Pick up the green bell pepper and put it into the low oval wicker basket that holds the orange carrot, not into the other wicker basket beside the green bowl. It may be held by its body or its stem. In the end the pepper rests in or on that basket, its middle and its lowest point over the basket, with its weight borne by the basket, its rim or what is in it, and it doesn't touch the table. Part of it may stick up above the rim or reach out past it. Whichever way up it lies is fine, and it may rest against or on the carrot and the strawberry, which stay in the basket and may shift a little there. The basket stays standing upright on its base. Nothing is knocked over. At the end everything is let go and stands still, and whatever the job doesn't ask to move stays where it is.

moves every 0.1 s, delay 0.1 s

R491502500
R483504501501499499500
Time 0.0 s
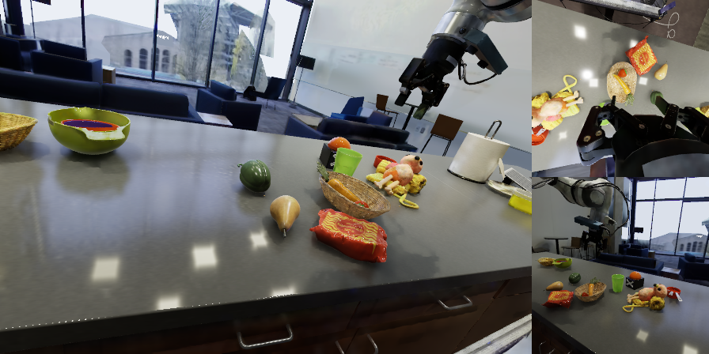C524 R587516415478597489413476457088e635439308

R465509501502498497500
R450513503502497496500
R435519504503497495500
R426522506503497494500
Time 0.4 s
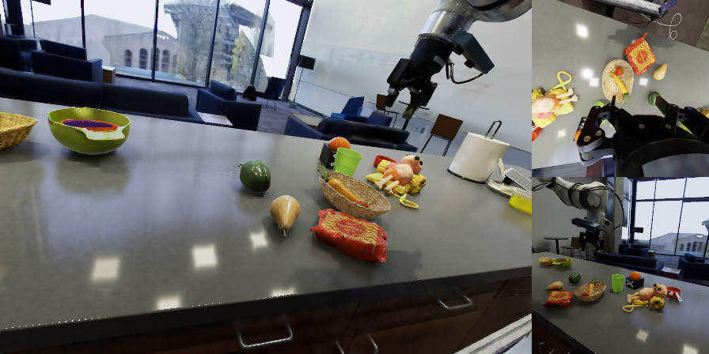C524 R575519414481598490414479453088e632439311

R421524508504496494500
R420525511504496493500
R421527513504496493500
R422529514504496493500
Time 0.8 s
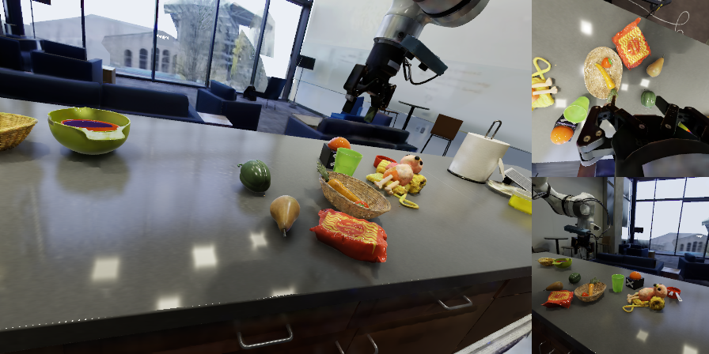C524 R554527413486599492416484449088e625440318

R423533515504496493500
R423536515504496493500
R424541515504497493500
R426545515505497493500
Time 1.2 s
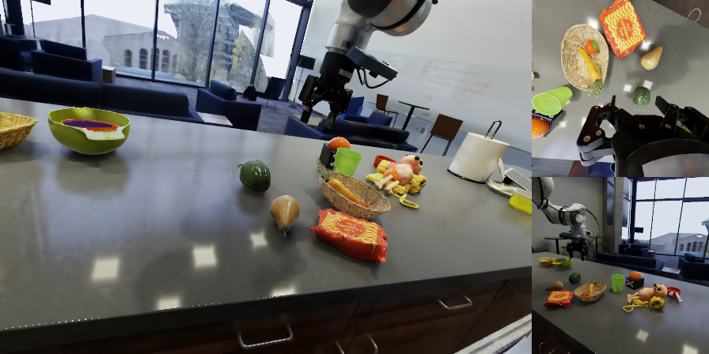C524 R530539414494600496418493443088e612444331

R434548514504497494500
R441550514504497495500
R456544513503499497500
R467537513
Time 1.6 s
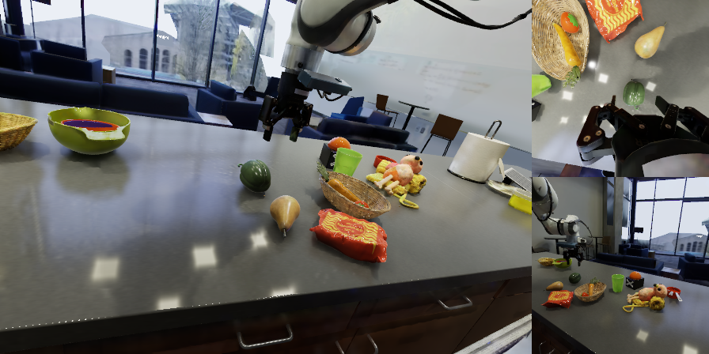C524 R514552415499600498421498439088e601450340

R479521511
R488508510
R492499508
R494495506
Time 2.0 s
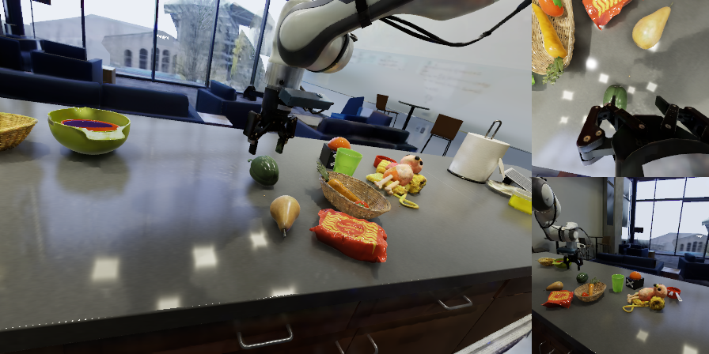C524 R509561416500600499421499439088e595454345

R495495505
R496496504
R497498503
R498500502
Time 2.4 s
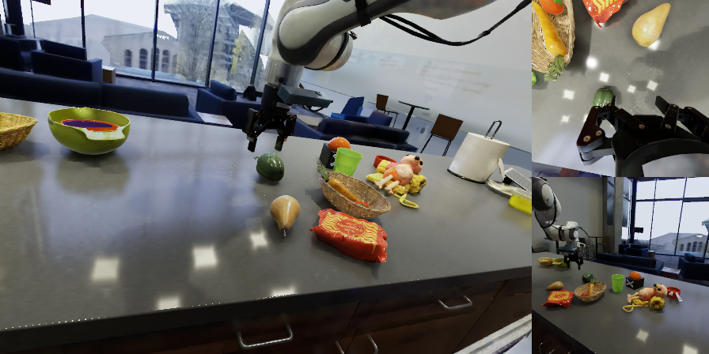C524 R508559418500600500420500439088e595454345

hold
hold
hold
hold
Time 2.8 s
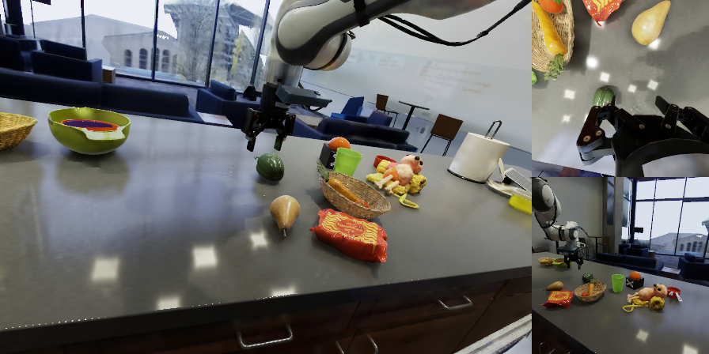C524 R507560418500600501420500440088e595455345

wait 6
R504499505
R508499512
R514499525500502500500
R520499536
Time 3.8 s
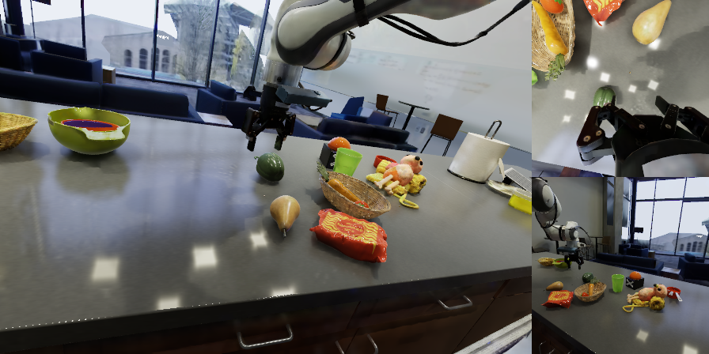C524 R509559420500600501419501441088e595455346

R524500545499502500500
R525501549499501500500
R521501544499501501500
R516502537
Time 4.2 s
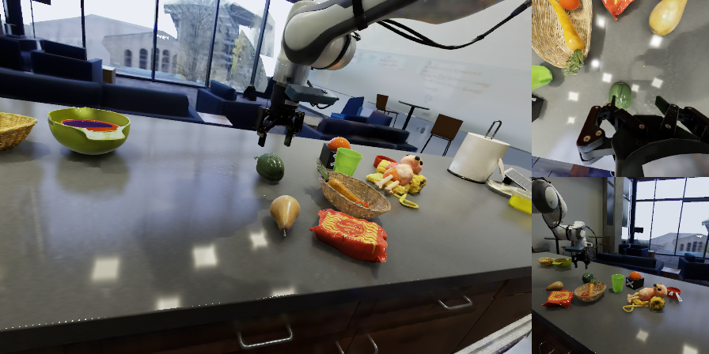C524 R517559433501600501417502445088e596457349

R508502523
R502501511
R498501504498498501500
R498500501498498501500
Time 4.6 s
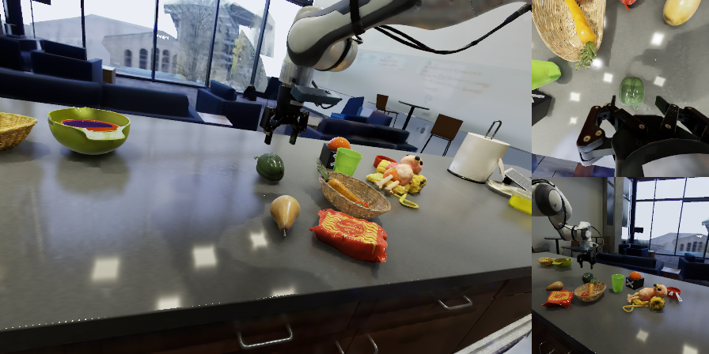C524 R519559439501600501416502446088e596459352

R498500501499498501500
R498501501499498501500
R498501500
hold
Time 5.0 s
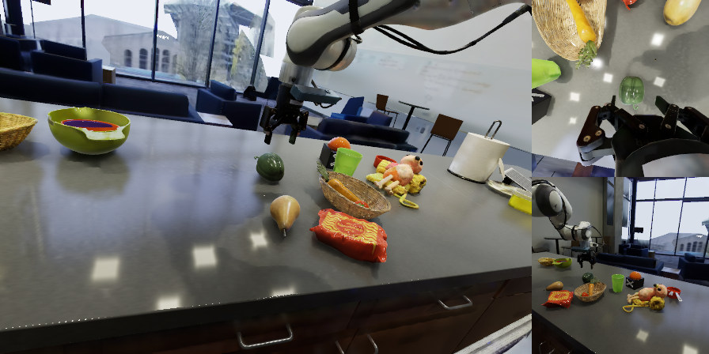C524 R519559439501600501417502445088e595459353

hold
hold
hold
hold
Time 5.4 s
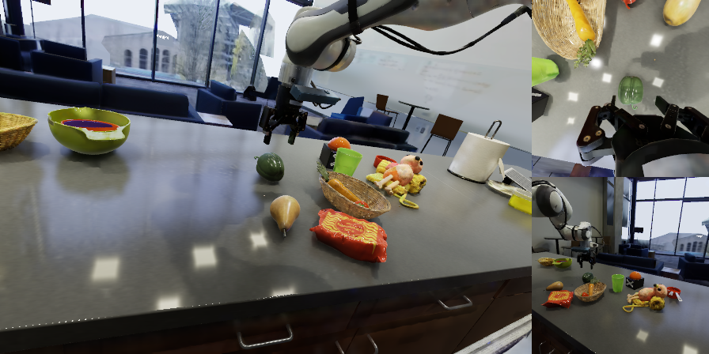C524 R518559439501600500417501444088e595459353

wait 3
R498508503500498500500
R496516507
R496530507500497500500
R496538507
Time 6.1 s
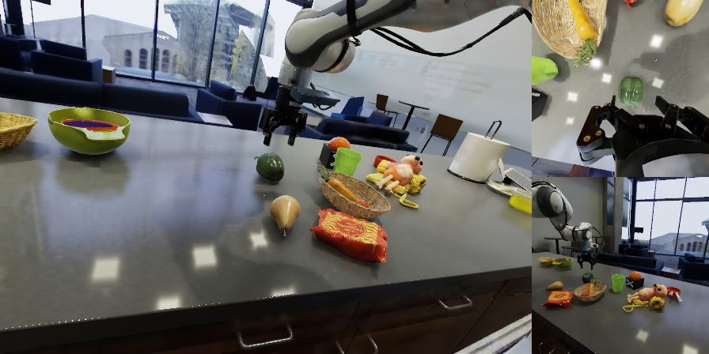C524 R519561439501600499418501443088e595460354

R495534507501498501500
R496531506
R496525505
R497521504
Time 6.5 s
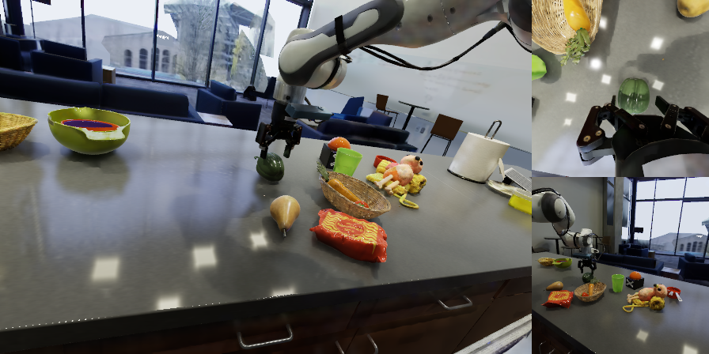C524 R518573440502600498419500441088e592464357

R498516504
R498514503
R499512503
R499512502
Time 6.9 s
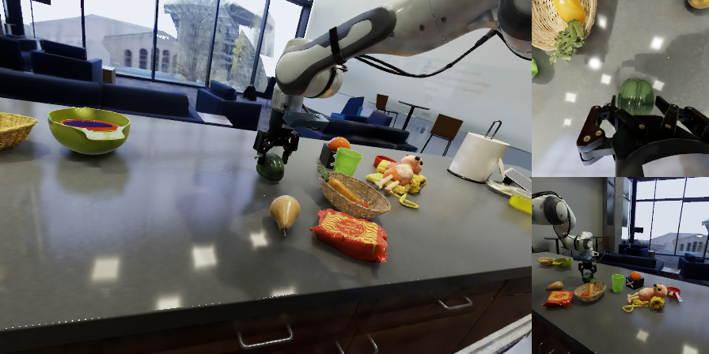C524 R518577440502600498419500441088e591466359

R499511502
R499512501
R499509501
R499508501
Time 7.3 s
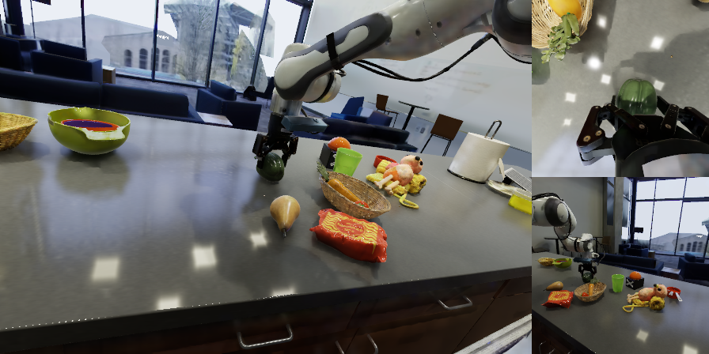C524 R518580441501600498419500441088e590467359

R500506501
R500504501502499501460
R500503501502499501460
R500503501502499501460
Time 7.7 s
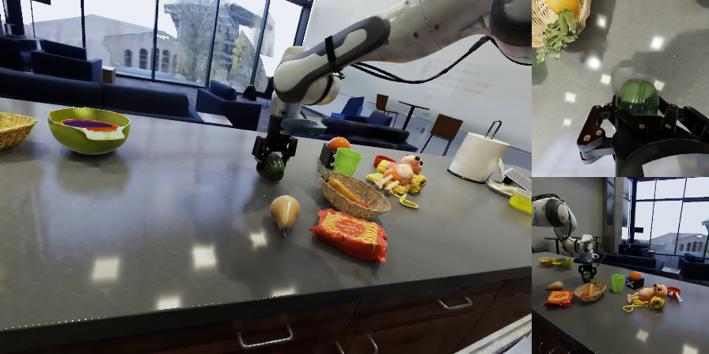C524 R517581441501600498419500441077e590468360

R500503500502500501460
R500504500502500501460
R501504499502500501460
R502504498501500501460
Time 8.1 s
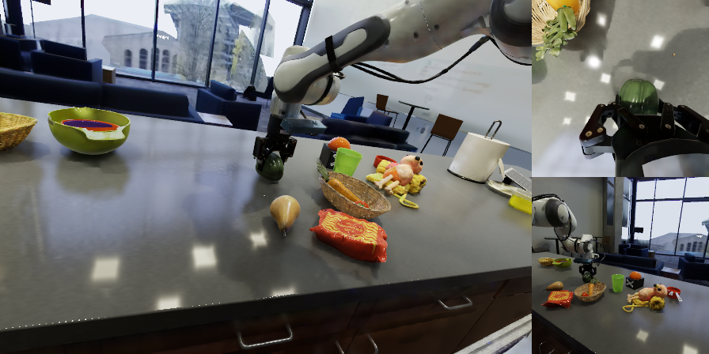C524 R517581442500600499419500441075e590468360

R503504497
R503503496
R503503496
R503503496
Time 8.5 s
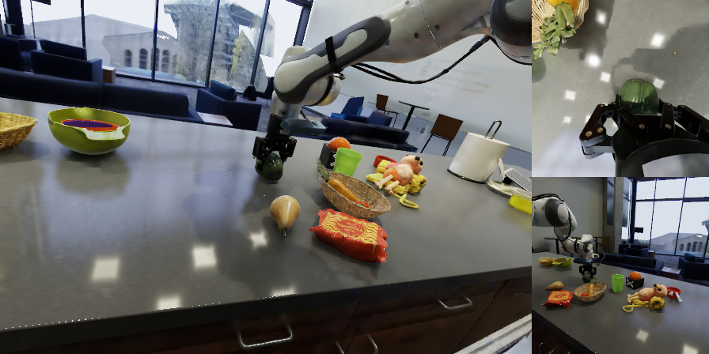C524 R517581442500600500419500441075e590468360

R503503496
R503503496
R503503496
R503503496
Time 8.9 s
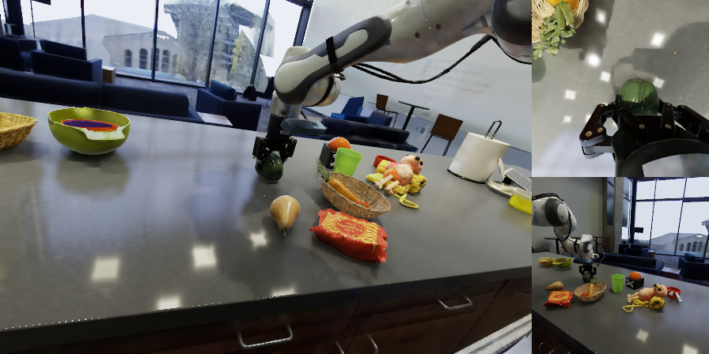C524 R517581442499600501419500441075e590467359

R503503496
R503503496
R503503496
R503503496
R503503496
R503503496
R503503496
R503503496
R503503496
R503495496
R503487496
R503471496
R503455496
R507434496
R511419495
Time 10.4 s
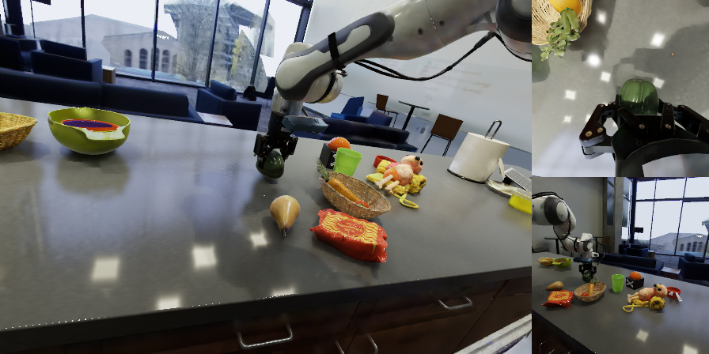C524 R517575441500600501419500441075e592464357

R530421492
R547429488
R566450483
R579468478
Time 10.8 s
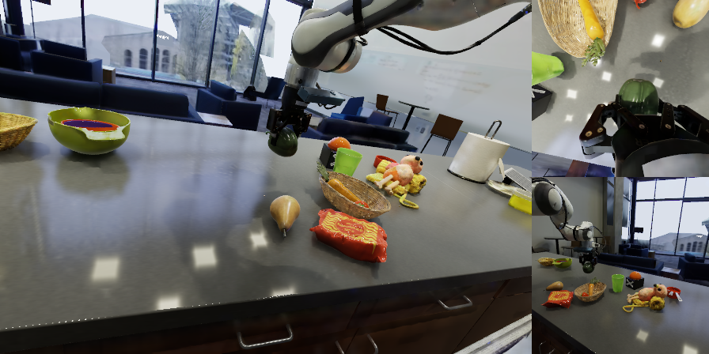C524 R527556441500600501419501441075e600456350

R584481473
R584487472
R581490472
R579490472
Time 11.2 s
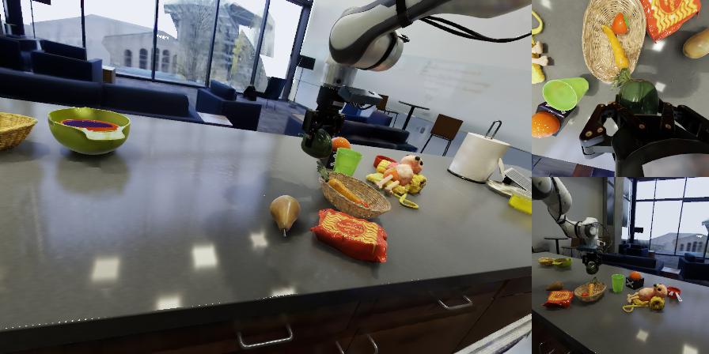C524 R552554436502600499419501441075e611447341

R571492474
R564494477
R547499482
R533503486
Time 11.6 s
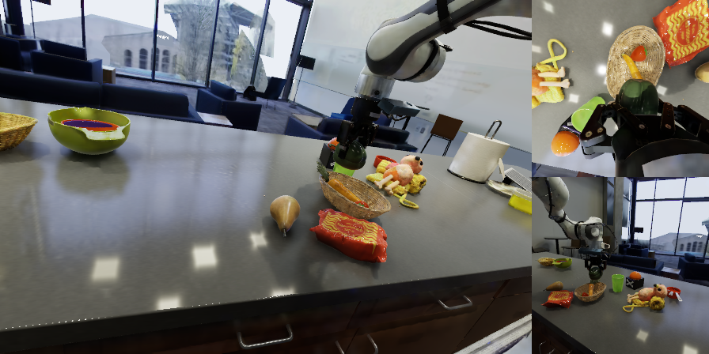C524 R572555430502600498419500441075e618443333

R517501492
R506496496
R500491500
R498488502
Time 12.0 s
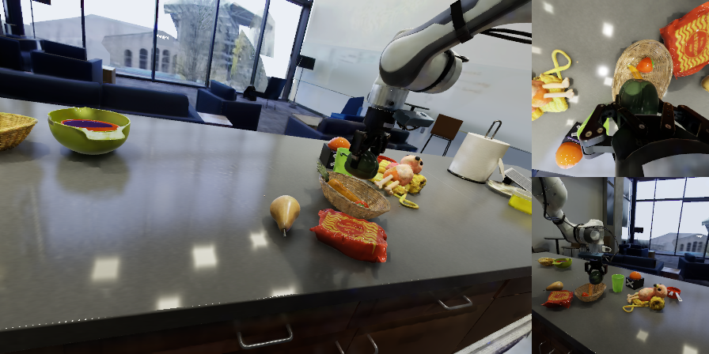C524 R578559427501600498419500441075e621441329

R497487503
R497487503
R498488503
R499492502
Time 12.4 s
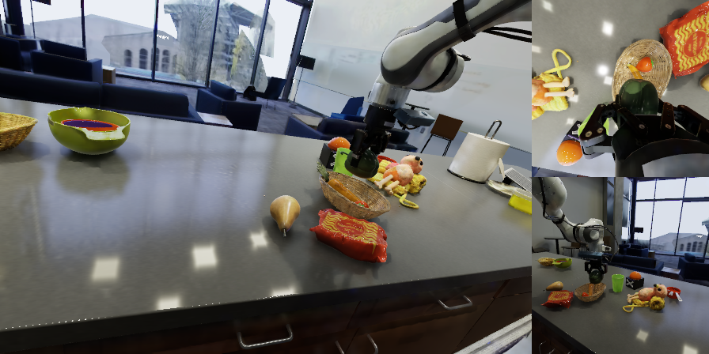C524 R578557427500600500419500441075e622441328

R499496501
hold
hold
hold
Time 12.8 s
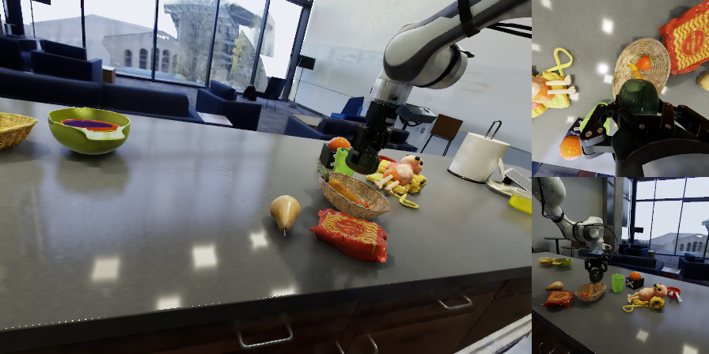C524 R578556427499600501419500441075e622441327

hold
hold
hold
hold
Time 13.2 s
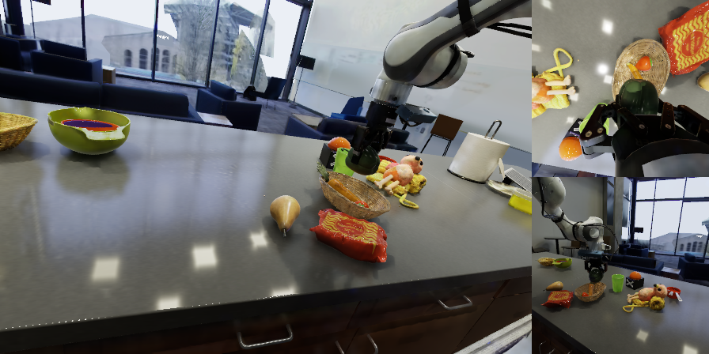C524 R578556427500600500419500441075e622441327

R500508503
R500514504
R500524505
R500532506
R499534506
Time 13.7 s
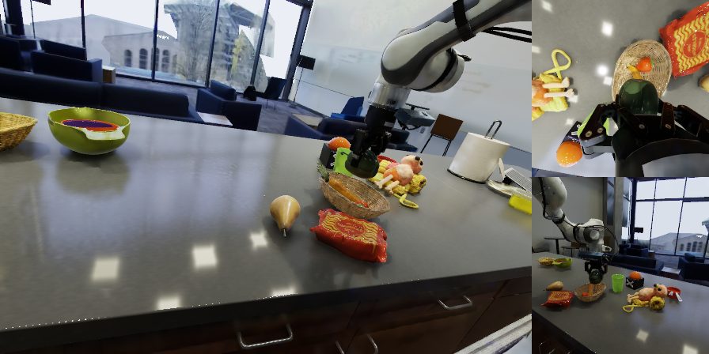C524 R578560427500600499419499441075e621442330

R499533505
R499527503
R499522503
R500519502
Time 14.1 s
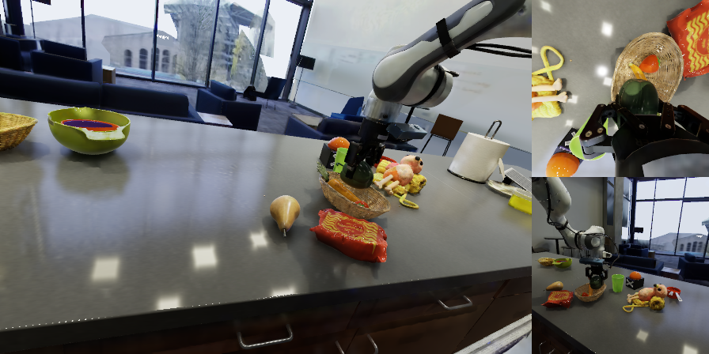C524 R578569428501600498419499441075e619443335

R500517502
R500513501
R500508501
R500505501
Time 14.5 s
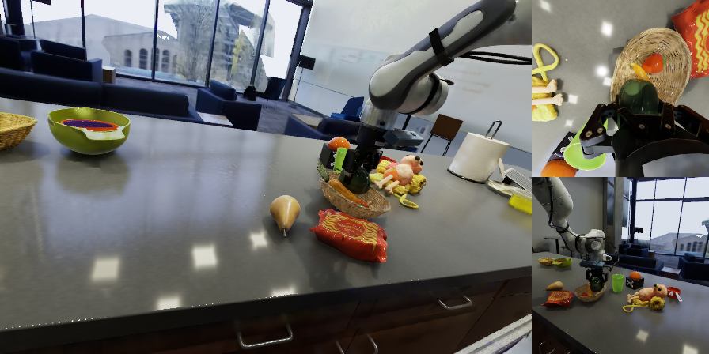C524 R578572428501600498419499441075e618444336

R500503501
R500502501
R500502501
R500502500
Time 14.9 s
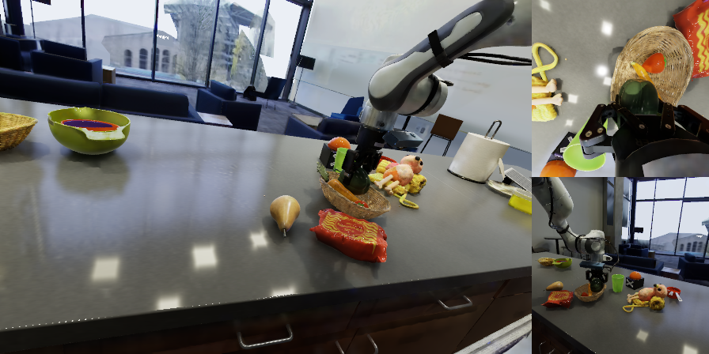C524 R578573428500600499419499441075e618444337

hold
hold
hold
hold
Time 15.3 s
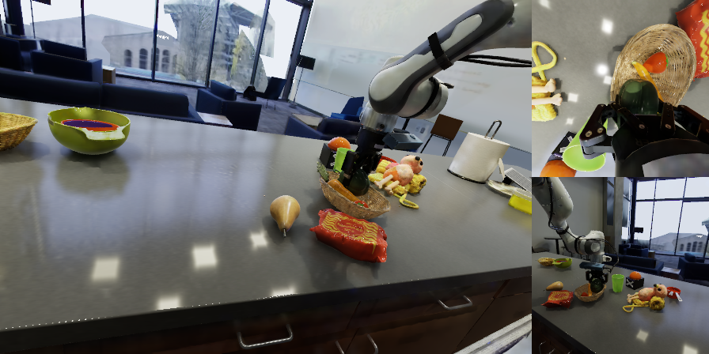C524 R578573428500600500419500441075e618444337

hold
hold
R500498499500500500514
R500498499500500500514
R500498499500500500514
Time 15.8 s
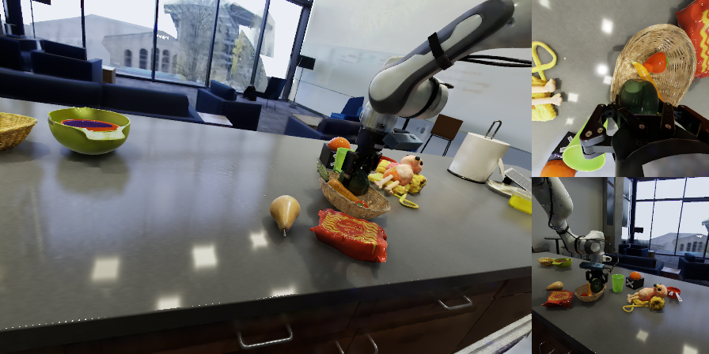C524 R578573428500600500419500441081e618444337

R500499499500500500508
hold
hold
hold
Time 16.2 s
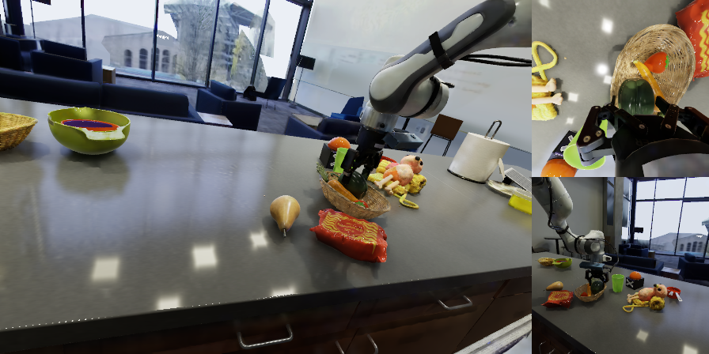C524 R578573428500600500419500441088e618444336

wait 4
R500494500
R500488500
R500479500
R500471499
R500461499
R500453500
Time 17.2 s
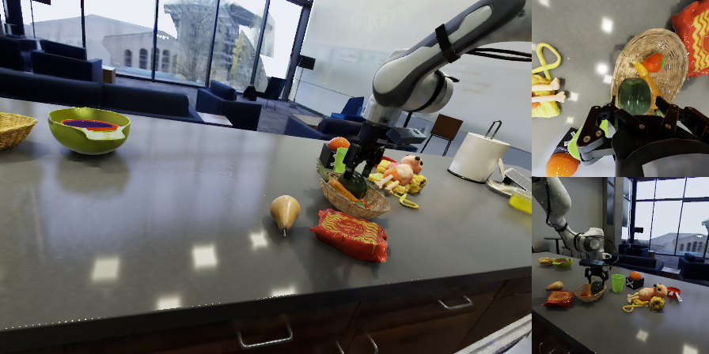C524 R578567428499600501419499441088e620442332

R501452502
R501453502
R501461503
R501468503
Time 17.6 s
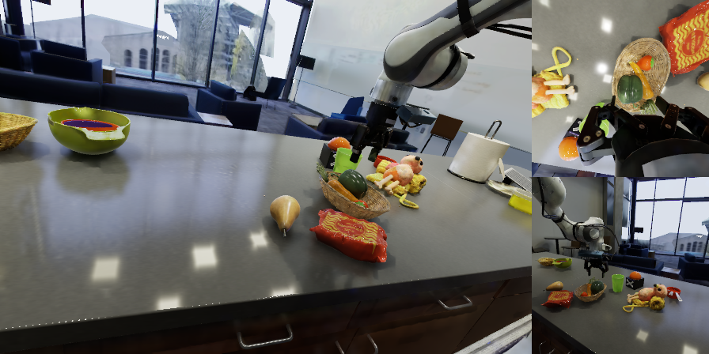C524 R578553427498600501419499441088e623441326

R502480503
R502490504
R502496504
R502499504499500497500
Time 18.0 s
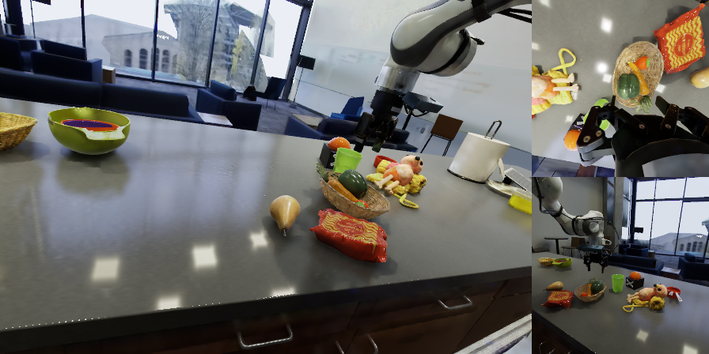C524 R578548427498600501420499441088e624440324

R501499505499500497500
R501499505
R502499506
R501501506
